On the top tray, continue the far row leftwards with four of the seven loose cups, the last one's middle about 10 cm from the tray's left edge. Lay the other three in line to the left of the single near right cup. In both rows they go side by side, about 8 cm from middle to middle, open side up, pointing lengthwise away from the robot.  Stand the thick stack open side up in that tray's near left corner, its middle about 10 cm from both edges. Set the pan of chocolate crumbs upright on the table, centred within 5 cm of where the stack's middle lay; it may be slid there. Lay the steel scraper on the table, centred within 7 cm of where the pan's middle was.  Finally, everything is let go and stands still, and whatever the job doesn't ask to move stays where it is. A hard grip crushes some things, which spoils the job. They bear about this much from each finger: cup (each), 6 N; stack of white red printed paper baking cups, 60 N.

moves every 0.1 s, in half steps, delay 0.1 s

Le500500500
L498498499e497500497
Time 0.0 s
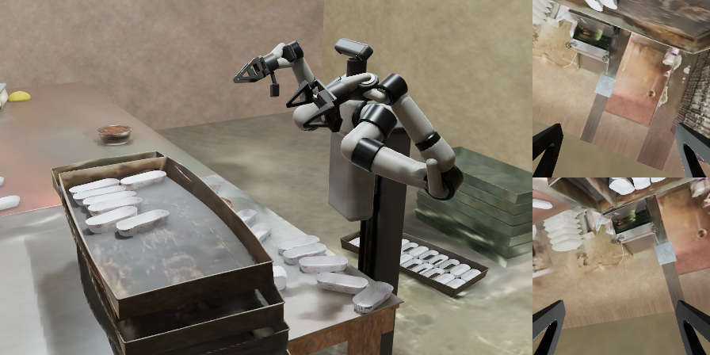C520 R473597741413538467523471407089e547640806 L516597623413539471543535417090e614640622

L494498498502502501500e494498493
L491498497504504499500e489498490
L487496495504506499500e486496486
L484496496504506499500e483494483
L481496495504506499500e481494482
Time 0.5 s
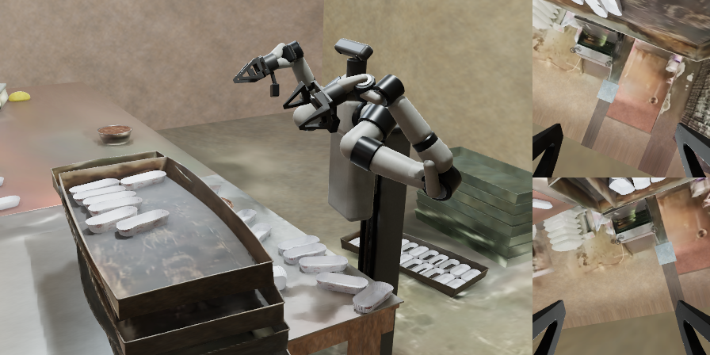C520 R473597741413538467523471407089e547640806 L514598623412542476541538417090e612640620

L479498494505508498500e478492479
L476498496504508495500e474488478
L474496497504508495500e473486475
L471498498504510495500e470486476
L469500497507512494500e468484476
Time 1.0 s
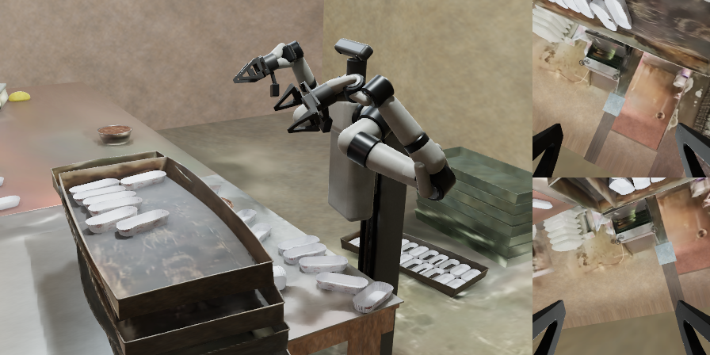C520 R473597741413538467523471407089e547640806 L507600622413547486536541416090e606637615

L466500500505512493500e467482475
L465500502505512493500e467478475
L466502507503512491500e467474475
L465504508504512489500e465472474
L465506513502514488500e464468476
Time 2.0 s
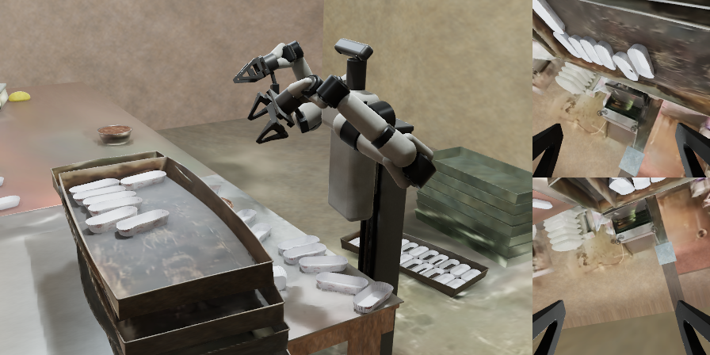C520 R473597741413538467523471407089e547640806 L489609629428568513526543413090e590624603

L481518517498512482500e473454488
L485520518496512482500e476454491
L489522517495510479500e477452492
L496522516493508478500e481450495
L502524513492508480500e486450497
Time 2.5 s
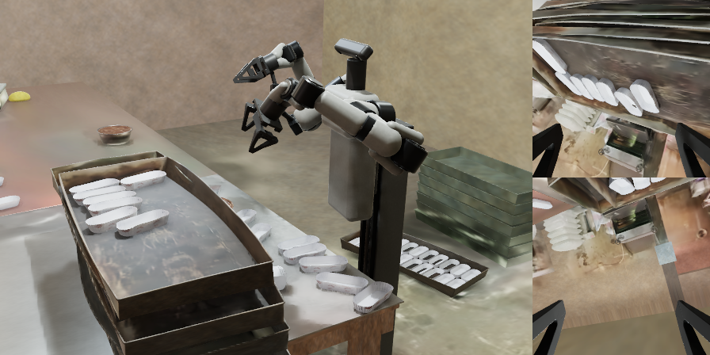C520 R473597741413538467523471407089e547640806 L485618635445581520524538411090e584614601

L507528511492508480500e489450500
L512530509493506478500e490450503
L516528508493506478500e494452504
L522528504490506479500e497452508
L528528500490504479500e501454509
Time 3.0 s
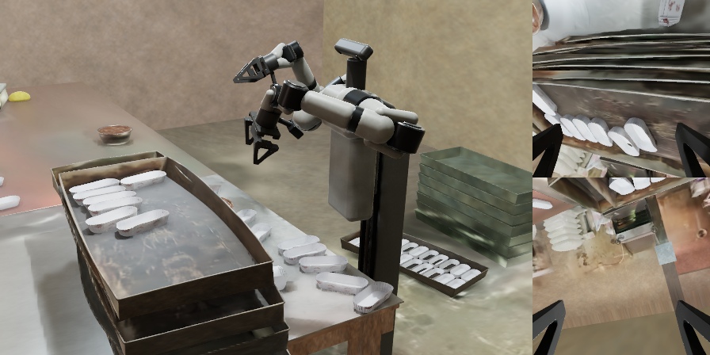C520 R473597741413538467523471407089e547640806 L489629639466592520525530408090e581602601

L531530496490502479500e505454510
L536530494490502479500e507458511
L539528493490502479500e508460514
L541526492490500479500e510462514
L544526491492500482500e513464516
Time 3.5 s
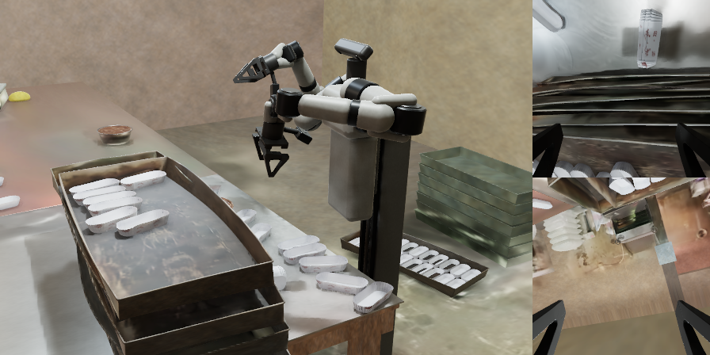C520 R473597741413538467523471407089e547640806 L500640640488598516528519406090e583592604

L546522489491500484500e518466515
L548522490494498483500e518470515
L548520490494498483500e518474515
L547520487493498485500e518476515
L546518489492498486500e520476516
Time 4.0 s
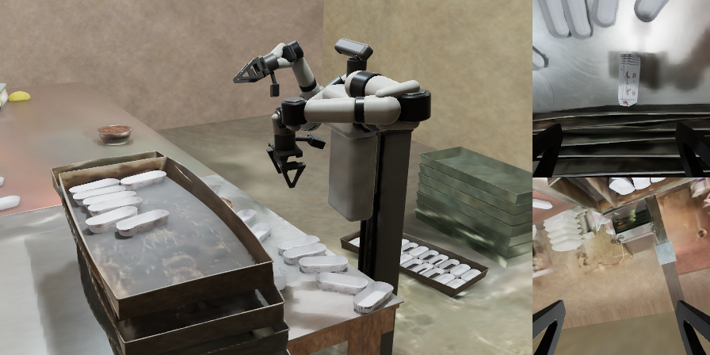C520 R473597741413538467523471407089e547640806 L513648640506599513531510406090e587586607

L546516489494498487500e520480516
L543514488495500490500e518482515
L540514489495498490500e517484513
L537510492495498490500e517488513
L531508492496498492500e515488512
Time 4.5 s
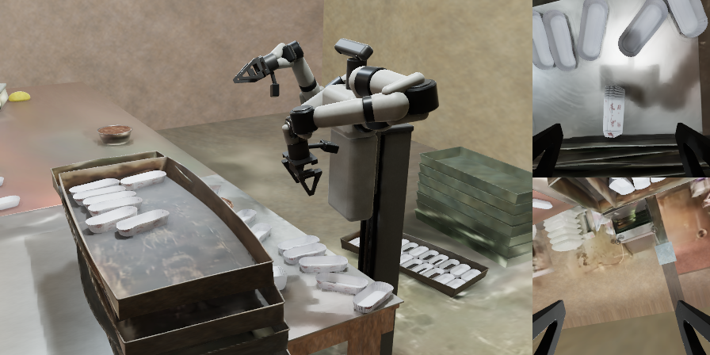C520 R473597741413538467523471407089e547640806 L526653639518598510533504406090e591581611

L528508493496498492500e514490509
L522506493e512492509
L517502495497500497500e511494506
L514502497e507496505
L506500500e503498503
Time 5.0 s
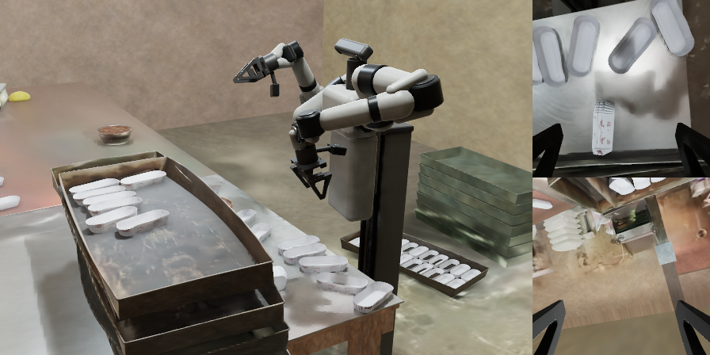C520 R473597741413538467523471407089e547640806 L533656638524597509535500406090e594580613

Le501498503
hold
L497496501
L497498501
L497498501
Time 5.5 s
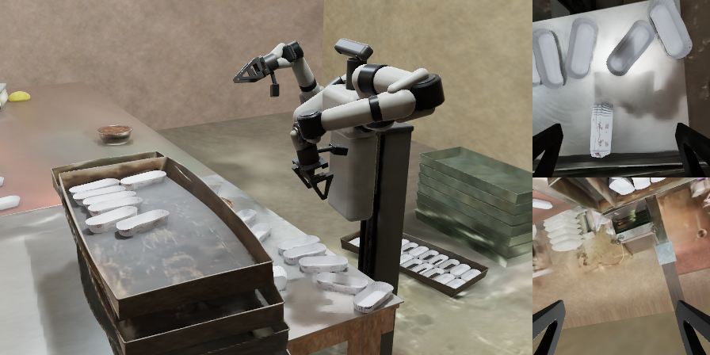C520 R473597741413538467523471407089e546640806 L533656637525597508535499406090e595579613

Re500500500
R496500499e496500501
R492500497499498497500e491498501
R489502496495496496500e487498500
R488500493495496496500e483498500
R483498494496496494500e478496501
R480498491494494493500e474494501
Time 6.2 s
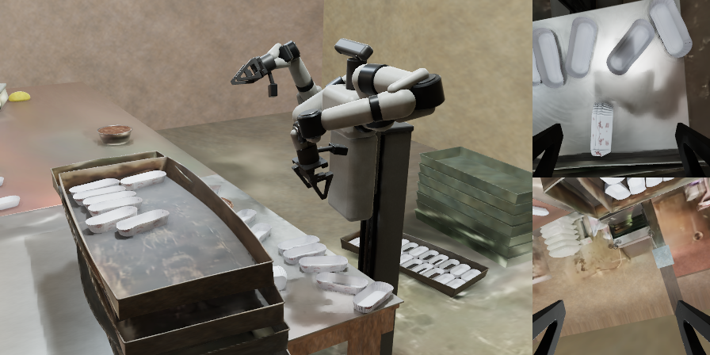C520 R471598740416540464524468409089e544640806 L533655637524597508535499406090e595579613

R479498488495494492500e470492500
R477496487495494492500e468492501
R476498485495494492500e466490500
R475500482495492490500e464488500
R473500480495492490500e460486498
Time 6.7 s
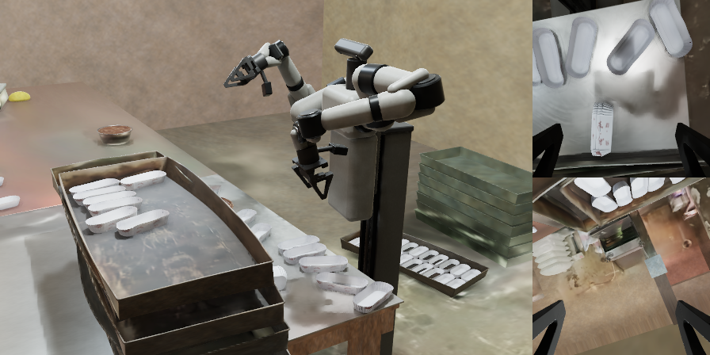C520 R465599736423545455528460413089e536638806 L533655638524597508535499406090e595579613

R472498477496492488500e458482498
R474500473496490488500e458480498
R474502471498490487500e458478498
R476502466498490487500e457476495
R477502464501490485500e457472495
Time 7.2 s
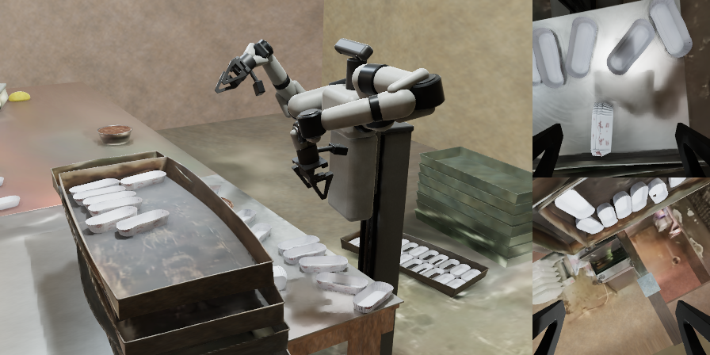C520 R459601728435552446530452418089e526634805 L533655638524597508535499406090e595579613

R481506463501488485500e458470493
R484506462504490484500e460468494
R487510459504490484500e462464493
R492510459505490485500e463462491
R496514458506488483500e465460491
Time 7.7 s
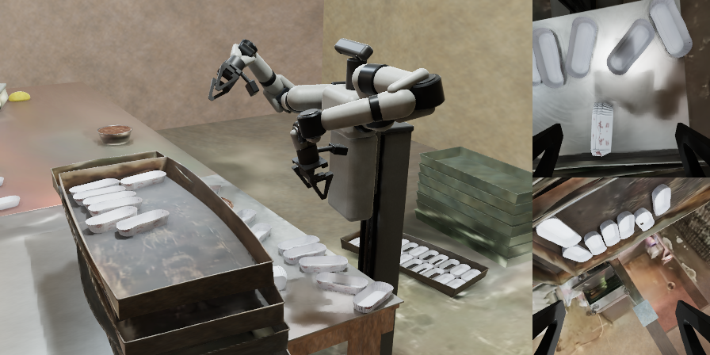C520 R456605718451563440532448420089e516627803 L533655638524597508535499406090e595579613

R500516460511490483500e467456490
R503518463513492483500e470454489
R507520464513492483500e474456489
R509524469514492484500e478454490
R514528473516492485500e483454489
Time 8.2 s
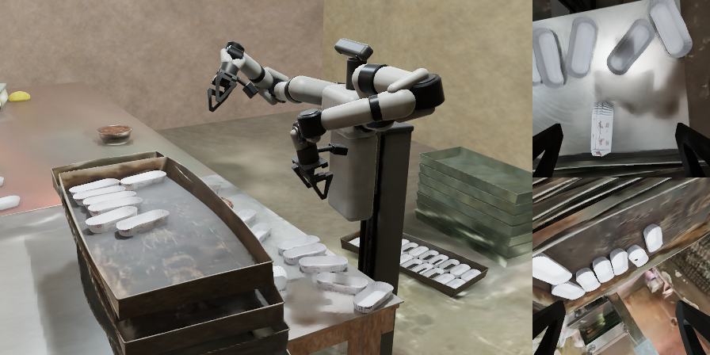C520 R458612706471575441531449420089e509617801 L533655638524597508535499406090e595579613

R519530477518494485500e486452491
R521532482518494485500e491452490
R524534487518496485500e495454492
R524536494520496486500e497454490
R528538500522498487500e501454492
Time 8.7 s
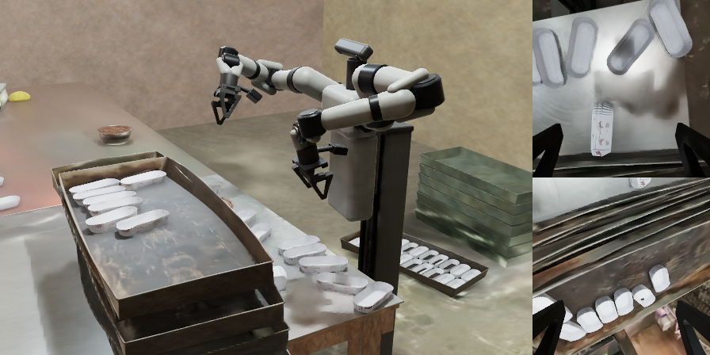C520 R465623700489586451529456415089e506606798 L533655638524597508535499406090e595579613

R530536505522498487500e505456493
R533538510521498489500e507458494
R531540515521500489500e510460495
R531538520521502489500e512460496
R532538522521502489500e515464495
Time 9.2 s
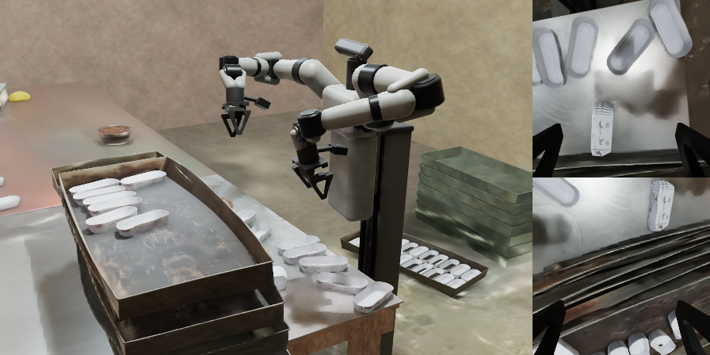C520 R475634701504594467526467409089e507597797 L533655638524597508535499406090e595579613

R531536526522502491500e517466495
R531534531522502491500e518468498
R531532533520502492500e520470499
R530532534518504492500e522472499
R529530536517504494500e521476501
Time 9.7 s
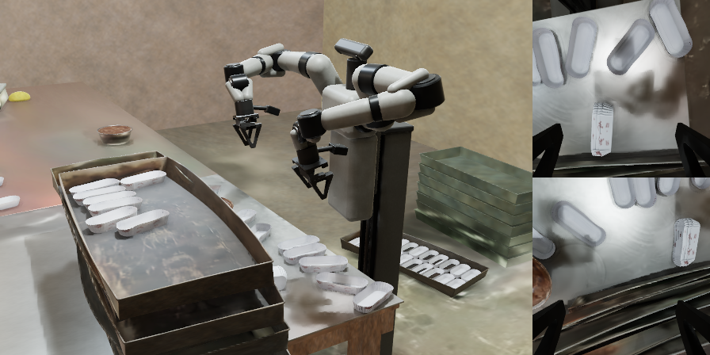C520 R486644707515598484523481405089e510589796 L533655638524597508535499406090e595579613

R526526535517504494500e519478501
R526524535517504494500e520480499
R524522532515502495500e517482500
R521520529514502497500e517484500
R519518530512504496500e516486502
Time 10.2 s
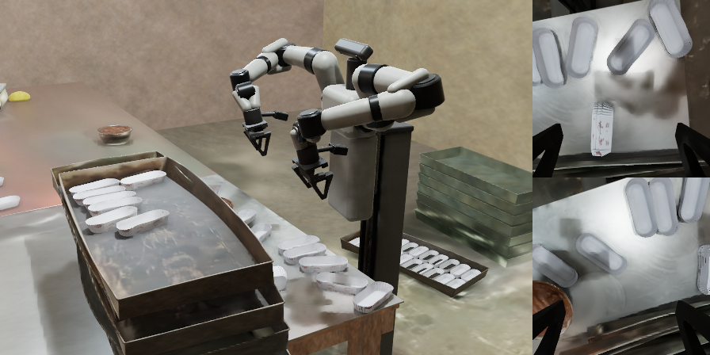C520 R495651715523597496521491403089e514585796 L533655638524597508535499406090e595579613

R514514526510504497500e515488501
R511512523509502499500e515490501
R510510519509502499500e510492502
R505506515506502500500e508494501
R500504511e506496502
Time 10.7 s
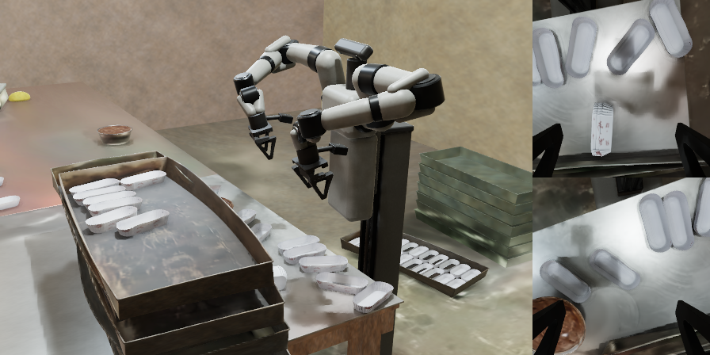C520 R499655719527596503519497402089e517582796 L533655638524597508535499406090e595579613

R497504508e504498501
R498502506
R499502504
R497500503
R499502504
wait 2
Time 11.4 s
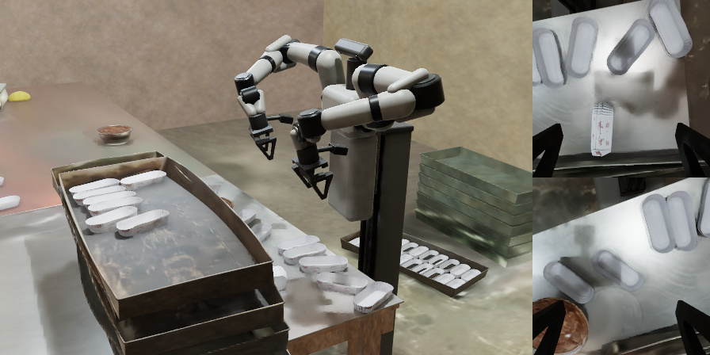C520 R499655720526596504519499402089e518582796 L533655638524597508535499406090e594580613

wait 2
R496524505499498504500 L491524514498498499500
R495550509497494508500 L480548527496498501500
R500562506495490509500 L477562539496500501500
R502562505493486508500 L481564540495500502500
R503560503493482508500 L481562540495500502500
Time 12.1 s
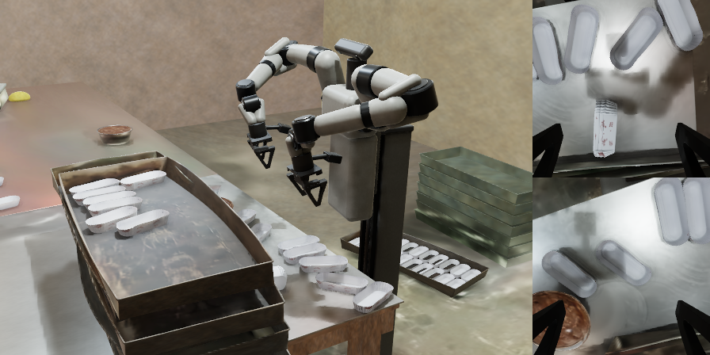C520 R496665723518598504523500403089e517584796 L529664642522597504535496406090e589583611

R502562507493478508500 L481560540497500503500
R503562503490472509493e488512493 L480560542496498505460
R502560501490470509493e486512491 L484562545496498505460e458526493
R494554500490468511500 L485560548495498507460e456526497
R489548496489468513500 L477554540494498511460
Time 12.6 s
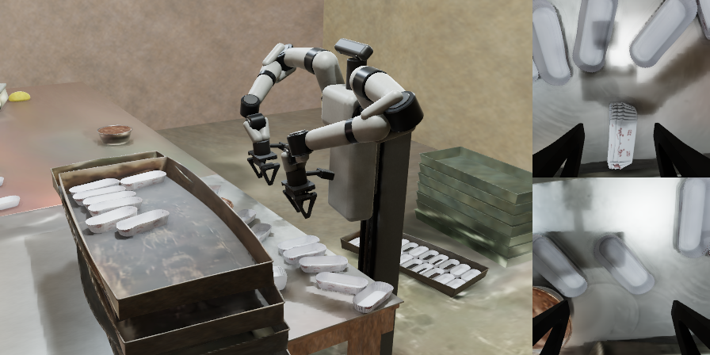C520 R496681726508600501543497410082e515588796 L525680653519598499535493407047e580591608

R500552500491468507500 L471552538493496514475
R503550499491466507500 L488560551497496509491
R503548497490466505500 L491558554498496512500
R505548498492468505500 L488554551496496516500e458536504
R506546496492466505500 L496554556496496518500e459536508
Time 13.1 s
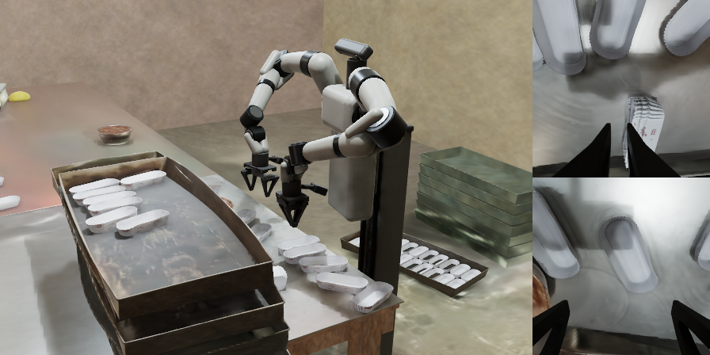C520 R492693728497600494567498426082e512593796 L519693662506600493540491409013e571600607

R507546498492466505500e490516492 L491550554494494523500
R512528496494480500500e495504492 L486526531496494516500
R502522494495484502500 L508526537500496511500
R488518487491480507500 L505530532498494516500
R500526494492480505500 L514534537499496515500e472532511
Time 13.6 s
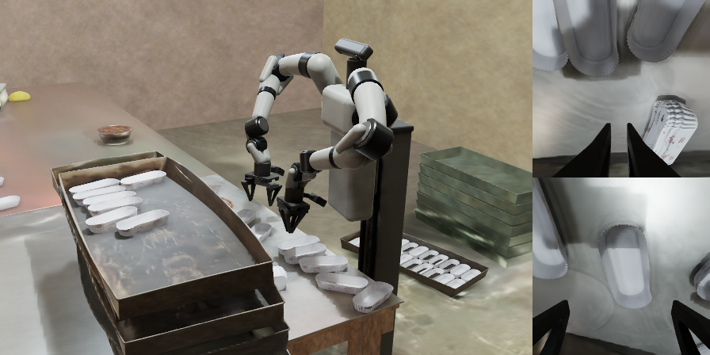C520 R492701729494599488582499443082e511597795 L517702672488599488545495411013e564608608

R512520496496488499500 L508520524499498508500e475514510
R510518495498492499500 L498516510497498508500
R504520495497490501500 L493516502497496509500
R510522495496492499500 L511522506498496506500
R512518496497494497500 L511522506
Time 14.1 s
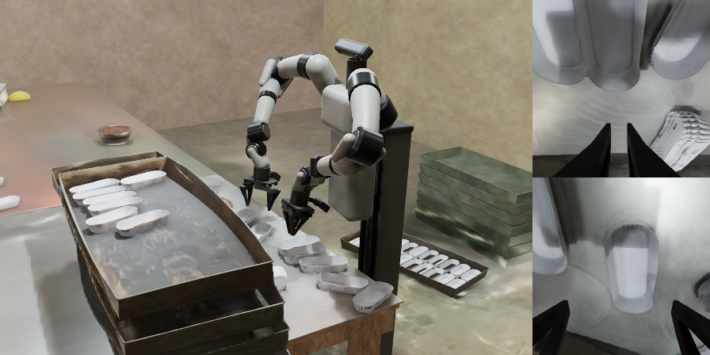C520 R491706729491599486588501452082e510599795 L518707678480597488546498411013e559614610

R509514493496494499500 L507520505499496502500
R509514493496494499500 L506518502499496504500e486508508
R511514493496494499500 L512518502e486508508
R508514495498494499500 L506516502499498504500
R507510494e493500491 L494508498498498506500
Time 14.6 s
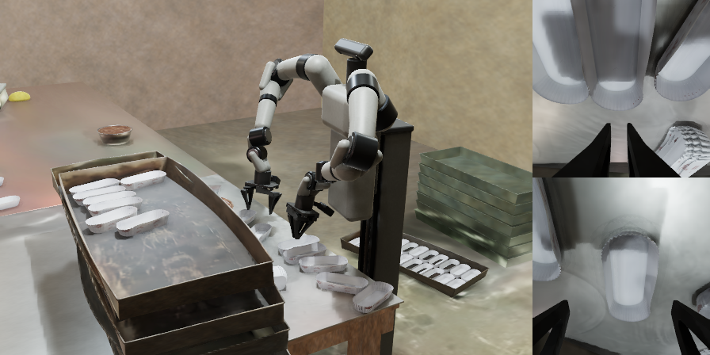C520 R492710730491598484590501456082e510601795 L521710680478597487548499412013e557617611

R507504492e495498492 L503508497
R503498491 L505506498
R500494487 L503506497
R502496488 L504506495
R502496490 L503504497
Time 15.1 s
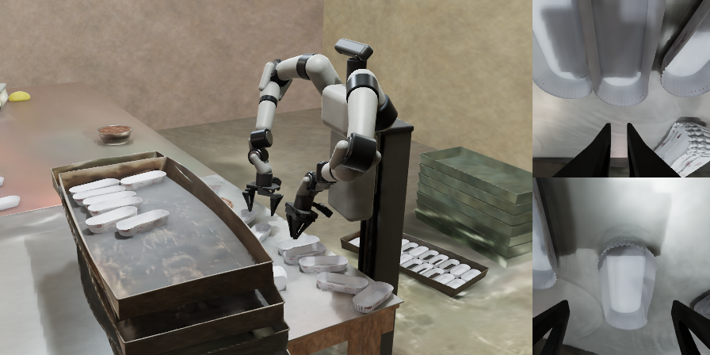C520 R493711730492599485590501457082e509601794 L520711680476596487548500412013e557618612

R502498490 L503502497
R500498494
R501500496
hold
hold
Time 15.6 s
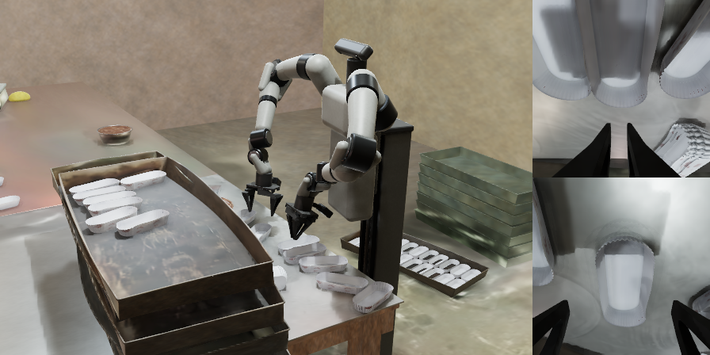C520 R493711729492598484590500457082e509601794 L520711680476596487548500412013e557618612

L502520501
L504534499
L508530503
L503522510
L497520508
L498520506
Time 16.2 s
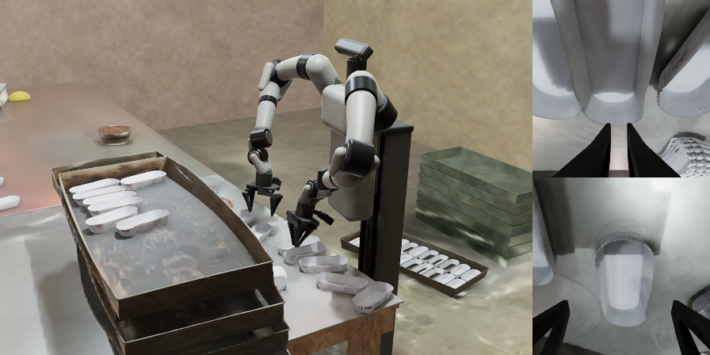C520 R493711729492598484590500457082e509601794 L521718679477596486548498413013e556622613

L497514508
L497514508
L496512505
L496512505
L494512504
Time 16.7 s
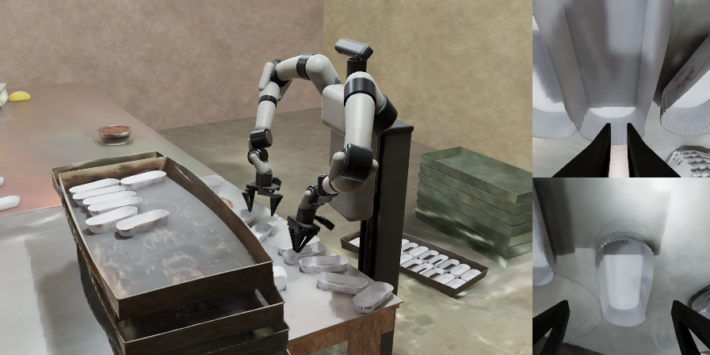C520 R493711729492598484590500457082e509601794 L522722679477596486548498412013e555625614

L493506506
L494500504
L493498506
L494498504
L494498504
L494498504
L495498502
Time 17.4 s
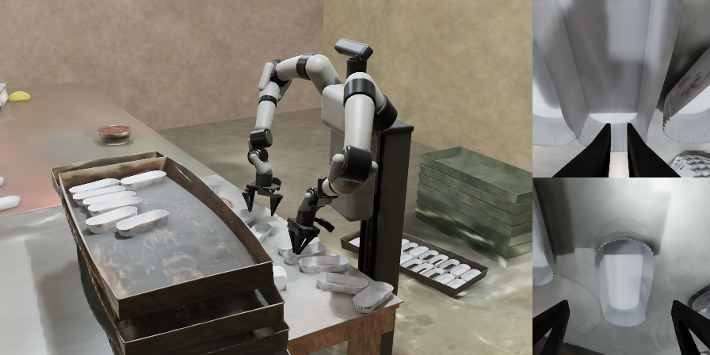C520 R493711729492598484590500457082e509601794 L522724680477596486548499412013e555626614

hold
hold
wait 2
L497510501
L495520502
L488518498
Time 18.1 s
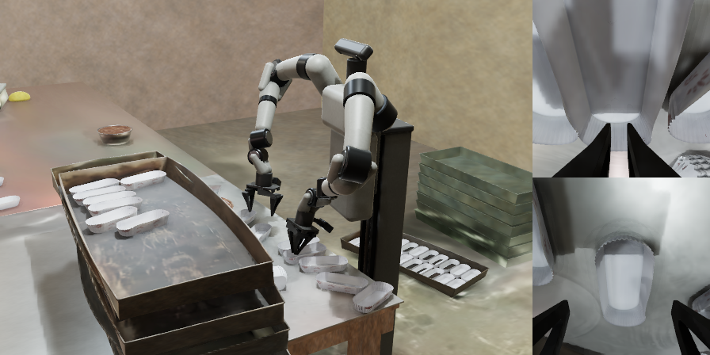C520 R493711729492598484590500457082e509601794 L521724680476596486548499412013e555627614

L483510494
L470504483
L464504476
L454500468
L447498464
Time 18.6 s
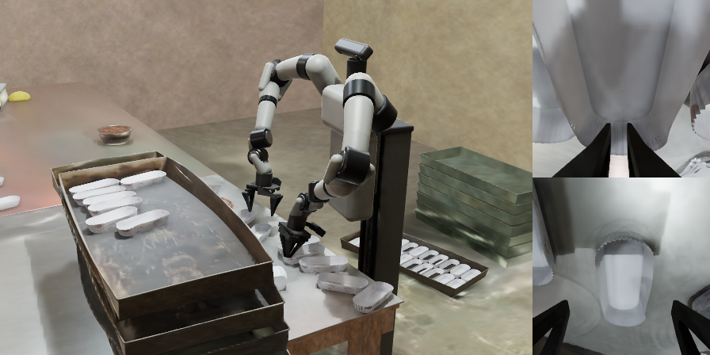C520 R493711729492598484590500457082e509601794 L513727677476596487548501412013e553627615

L448500462
L450500462
L457500467
L461500473
L475496482
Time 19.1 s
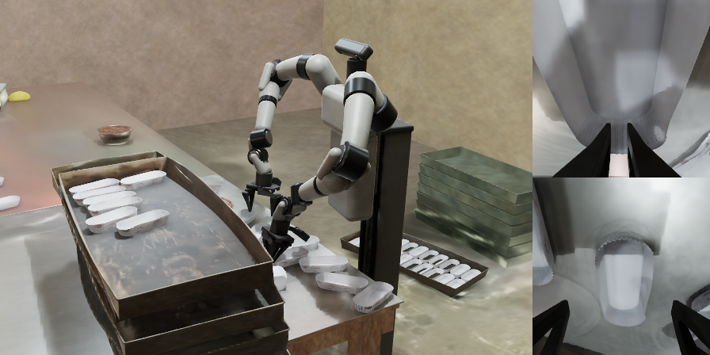C520 R493711729492598484590500457082e509601794 L501727669476596486548500412013e552624614

L484490492
L500470500
L511450506
L526442511494500511540
L541450511487498519540
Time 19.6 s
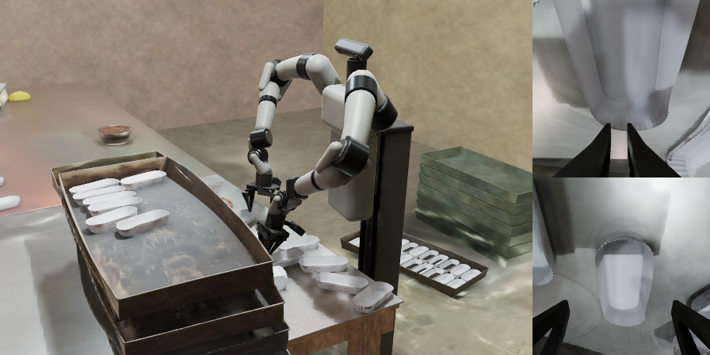C520 R493711729492598484590500457082e509601794 L498720669473596487548501412020e552620613

L548466513487498519540
L538478512491498514535
L527484508492496510524
L515488505494498504510
L518494509497500503500
